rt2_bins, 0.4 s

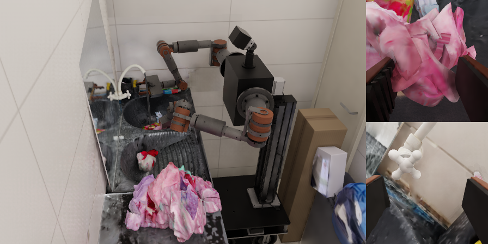R 545 -391 89, 95 31 4, 23 -79 57, 61. L 357 -203 -84, 0 -56 -83, -92 -32 22, 44. Camera 454 1498 1103, -9 -82 -56, -99 10 0

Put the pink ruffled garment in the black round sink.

0 128 128 128 128 128 128 39 128 128 129 128 129 128 255
